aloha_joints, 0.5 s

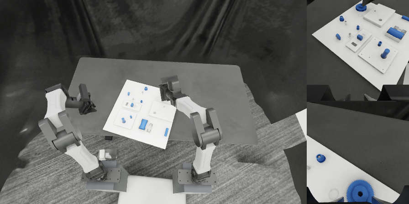R joints 18 111 70 1 -1 0, 469 -93 49, 72 25 -65, 32 -95 -2, 52. L joints 29 107 84 -75 49 100, 332 322 107, 29 -70 -65, -92 -39 1, 26. Camera -92 -14 961, 49 0 -87, 2 -100 1
[0.514, 1.869, 1.468, -1.301, 0.856, 1.738, 0.35, 0.322, 1.941, 1.215, 0.013, -0.015, 0.009, 0.70]

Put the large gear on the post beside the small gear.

[0.514, 1.869, 1.468, -1.301, 0.856, 1.737, 0.34, 0.321, 1.948, 1.213, 0.030, -0.002, 0.001, 0.70]
